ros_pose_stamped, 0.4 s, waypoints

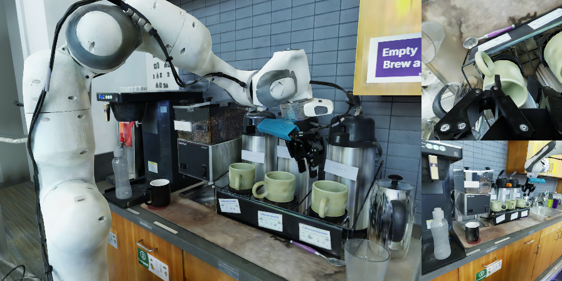R 549 -268 253, 24 -10 -97, 47 88 3, 43. Camera -215 -558 498, 74 64 -19, 65 -76 -2
pose: {position: {x: 0.5486, y: -0.2683, z: 0.2534}, orientation: {x: 0.242, y: 0.962, z: -0.018, w: 0.127}}
gripper: {position: 0.0428}

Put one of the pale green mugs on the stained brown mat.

pose: {position: {x: 0.5855, y: -0.3419, z: 0.2599}, orientation: {x: 0.266, y: 0.953, z: -0.037, w: 0.140}}
gripper: {position: 0.0434}
